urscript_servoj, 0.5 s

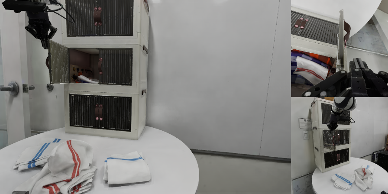R joints 13 6 6 -107 -3 136 4, 653 222 488, 39 10 -91, -28 96 -2, 2. Camera 47 -354 347, 98 16 -12, 16 -99 3
servoj([0.2288, 0.1084, 0.1072, -1.8618, -0.0495, 2.3818, 0.0706])
rq_move(249)

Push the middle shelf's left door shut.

servoj([0.1654, 0.0436, 0.0527, -1.9885, 0.0025, 2.5193, 0.0118])
rq_move(250)
